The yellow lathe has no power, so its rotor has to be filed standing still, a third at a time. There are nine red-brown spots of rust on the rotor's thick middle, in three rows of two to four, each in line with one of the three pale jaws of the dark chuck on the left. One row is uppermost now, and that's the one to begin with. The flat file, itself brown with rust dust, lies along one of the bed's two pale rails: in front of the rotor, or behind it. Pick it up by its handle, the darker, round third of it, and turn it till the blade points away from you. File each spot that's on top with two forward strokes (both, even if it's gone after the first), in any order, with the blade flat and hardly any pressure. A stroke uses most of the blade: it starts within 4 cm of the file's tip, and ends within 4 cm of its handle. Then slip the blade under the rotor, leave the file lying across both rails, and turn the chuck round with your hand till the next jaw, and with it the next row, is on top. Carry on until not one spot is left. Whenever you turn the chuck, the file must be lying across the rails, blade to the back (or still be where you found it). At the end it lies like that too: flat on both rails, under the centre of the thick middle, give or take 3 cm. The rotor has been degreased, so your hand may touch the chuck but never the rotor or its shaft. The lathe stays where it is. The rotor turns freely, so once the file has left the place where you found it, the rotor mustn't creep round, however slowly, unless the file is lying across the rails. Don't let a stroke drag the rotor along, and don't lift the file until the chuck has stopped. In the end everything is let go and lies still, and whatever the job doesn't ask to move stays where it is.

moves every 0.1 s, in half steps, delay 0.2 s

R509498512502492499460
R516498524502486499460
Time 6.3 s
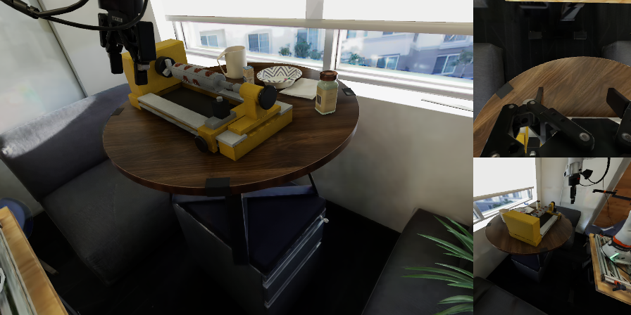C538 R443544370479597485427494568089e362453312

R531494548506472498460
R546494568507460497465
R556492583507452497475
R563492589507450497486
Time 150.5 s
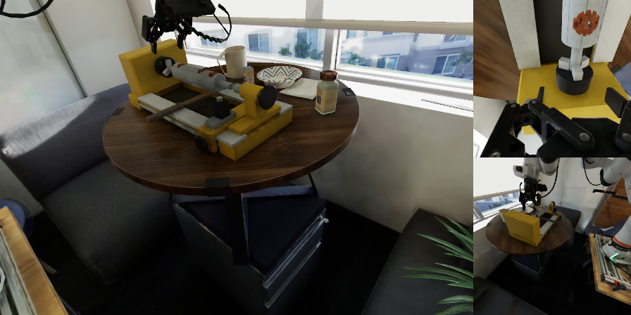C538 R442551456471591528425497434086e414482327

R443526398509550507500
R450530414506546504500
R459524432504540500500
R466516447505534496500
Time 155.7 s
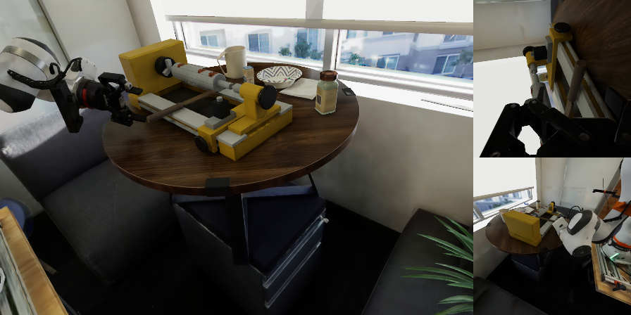C538 R433573407595523478480597516086e364463348

hold
hold
hold
R507504502500498500462
R513508501500498500462
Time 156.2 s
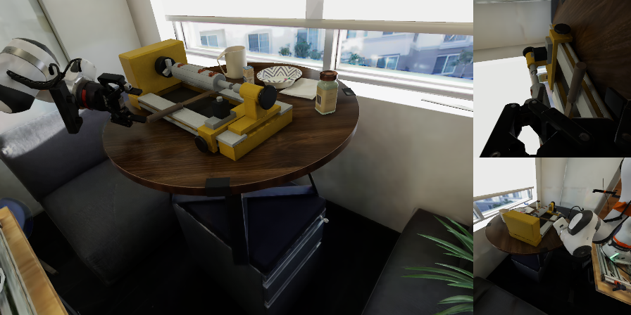C538 R433573406595523478480597515086e364463347

R526518501500498500466
R537524501500498500476
R536524503501498502487
R537526503
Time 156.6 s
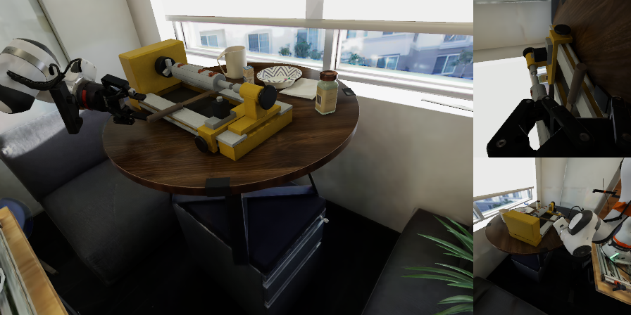C538 R434573405595523478480597515050e364463347

R534526506
R533524507
R533524507
R528524506
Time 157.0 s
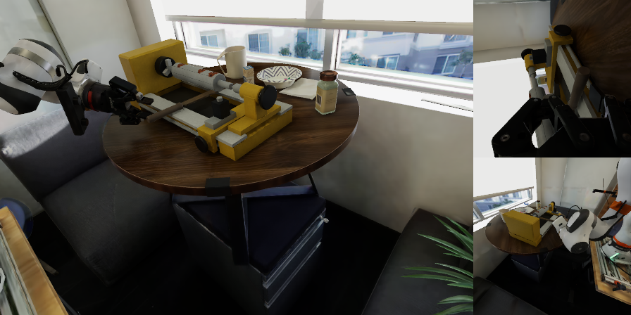C538 R438575404594524477479597515048e365463347

R528522506
R529522508
R527522509
R523520508
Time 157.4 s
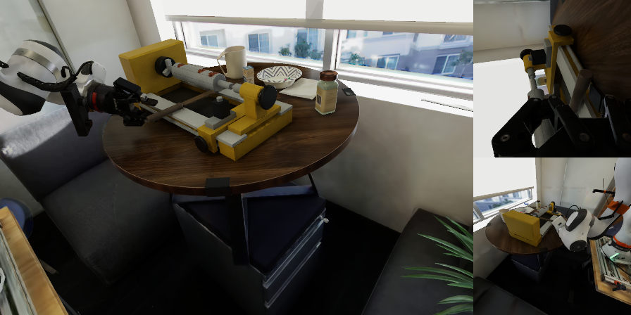C538 R441575404594524477479597515048e366463348

R519520510
R515518511
R513518512
R513518512
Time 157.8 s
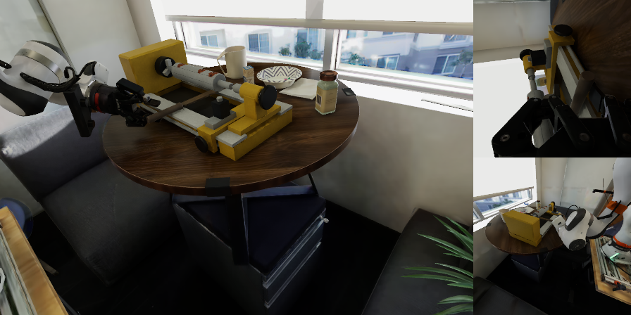C538 R442576403594524477479597515048e367463348

R513518512
R513516510
R510512509
R505506509
R502502506
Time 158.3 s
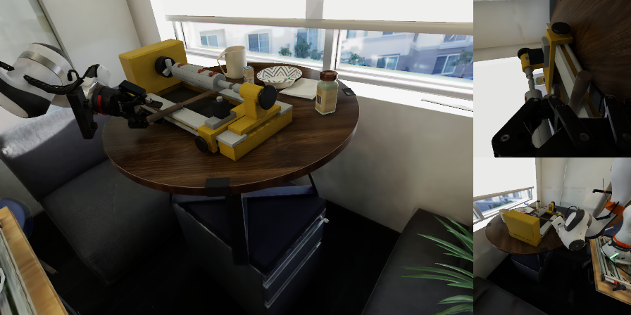C538 R443578404595524479479597515048e367464349

R500498504
hold
hold
hold
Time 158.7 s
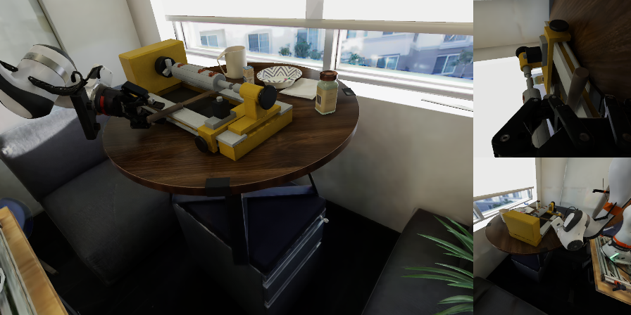C538 R444578405595524479479597515048e368465350

R499498496
R499498496
R499498496
R499498496
R499498496
R499498496
R499498496500500500460
R499498496500500500460
R499498496500500500460
R499498496500500500466
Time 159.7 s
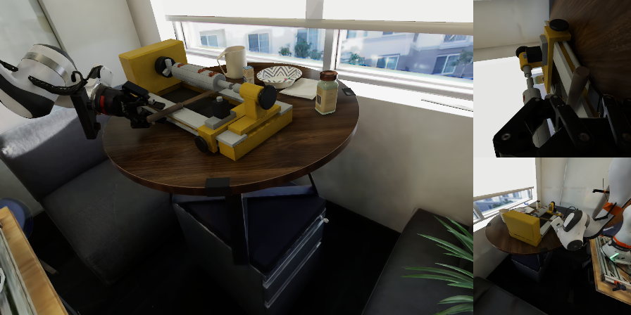C538 R444578405595524479479597515034e368465350

R499496496500500500477
R499496498500500500480
R494482496503500497480
R491470493506500493480
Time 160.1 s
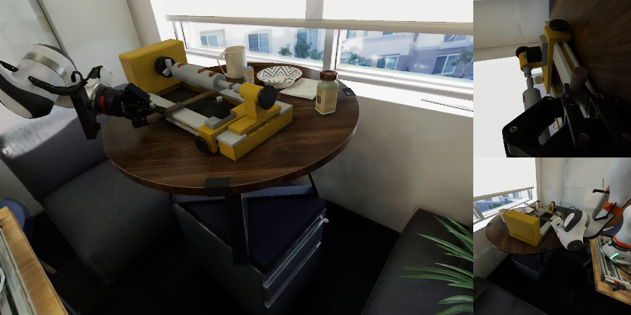C538 R444578405595524479479597515020e367464350

R469466476506500493490
R446464461506500493490
R428466448506500493490
R419468439505502492490
R415468436503502492490
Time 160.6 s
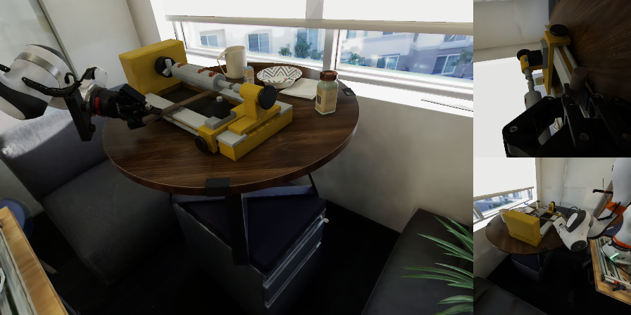C538 R439578401595524479479596516020e366463347

R417470436503502492490
R418470438503502492490
R420468437503502492490
R420468439503500492490
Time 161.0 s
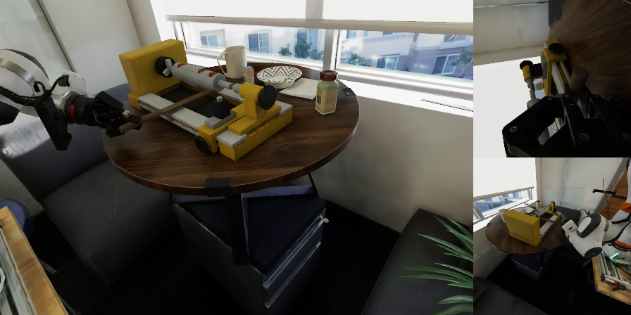C538 R427577392595524479479596516020e361460342

R420468439505500492490
R421462441505500492490
R420458443505502492490
R426438458504502494490
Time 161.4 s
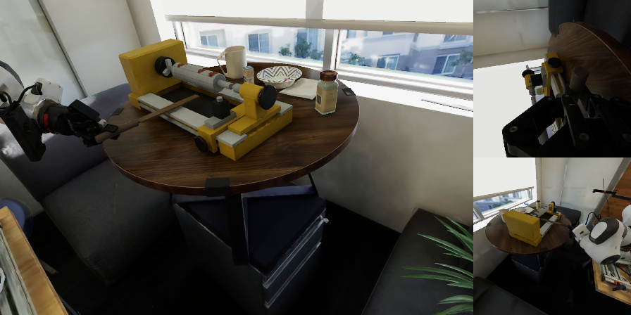C538 R415577383595524479479597516020e356457336

R430422469504500494490
R446402493504500494490
R461388509
R473382525
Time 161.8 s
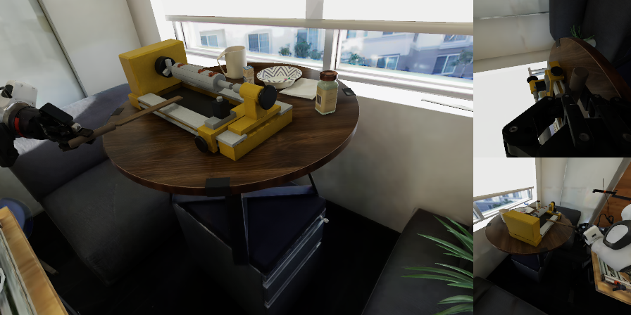C538 R405572377595523479480596518020e352455328

R481382533
R497394548499498498490
R511408560
R523436560497496499490
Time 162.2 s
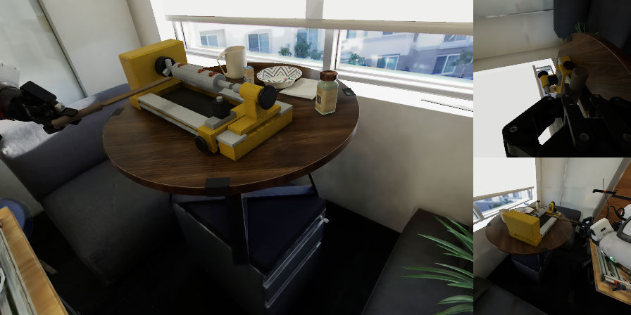C538 R403559381595523480481596518020e350453318

R534458555
R538476548497496497490
R534488543
R525494542
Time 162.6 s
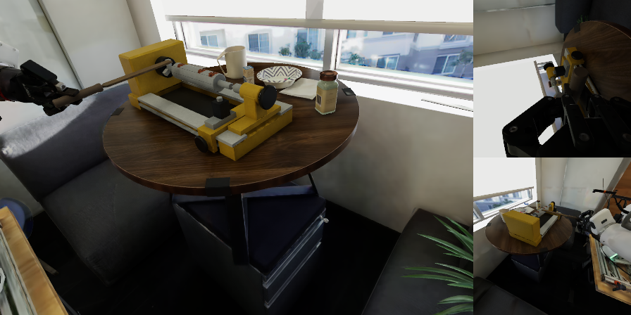C538 R407552387596522482481596518020e350453314

R520496541498498501490
R518496540
R518494540500498500490
R520494540
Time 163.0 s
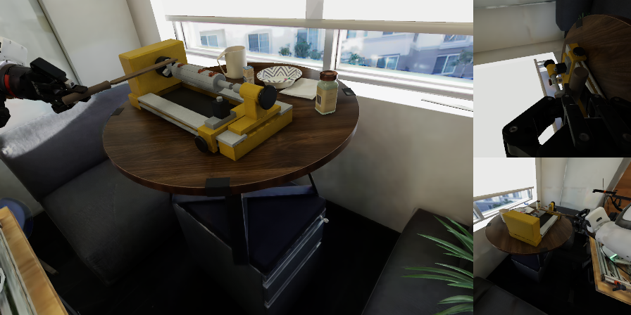C538 R410553389596523483480596518020e351453315

R519494538499496498490
R515492533
R510492531
R506492528
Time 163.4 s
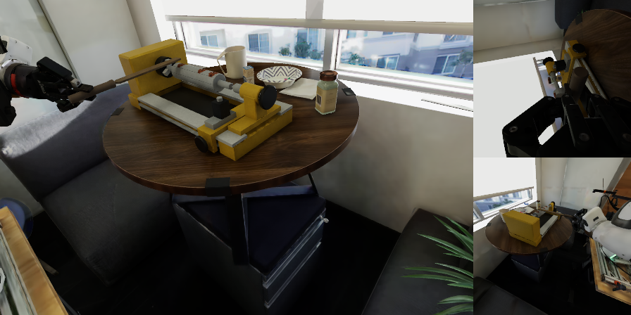C538 R412554391596523484480596518020e351453317

R506490526
R506490526
R506490526
R504492522
